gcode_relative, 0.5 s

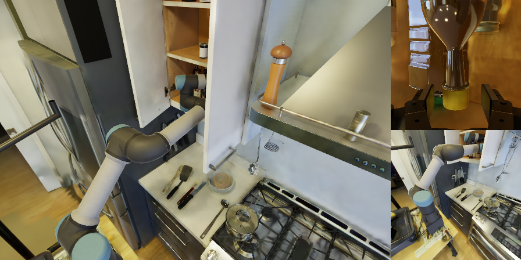R 899 65 756, 83 -56 -5, 56 83 0, 46. Camera 26 -485 1154, 59 56 -58, 68 -73 0

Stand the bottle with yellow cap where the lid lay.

G91 G1 X8.6 Y-7.1 Z-1.9
